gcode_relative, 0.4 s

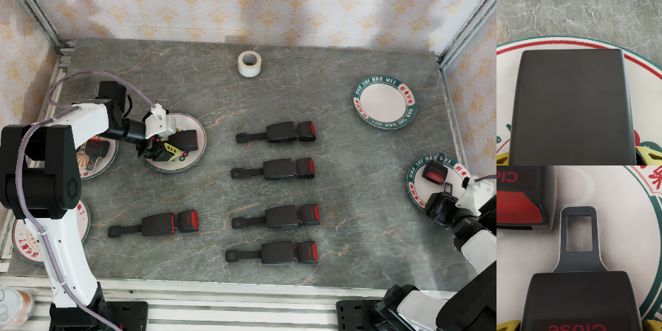R 245 -495 35, 58 -25 -77, -42 -91 -3, 53. L 419 173 28, 7 -80 -60, -99 -12 4, 49. Camera 3 8 839, 40 -2 -92, -1 -100 2

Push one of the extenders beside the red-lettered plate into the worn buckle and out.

T1 G91 G1 X-20.2 Y79.4 Z34.3 A-0.7 B-3.4 C18.5 S11.8
T2 G91 G1 X-90.0 Y5.6 Z35.7 A-0.5 B2.0 C2.1 S5.7
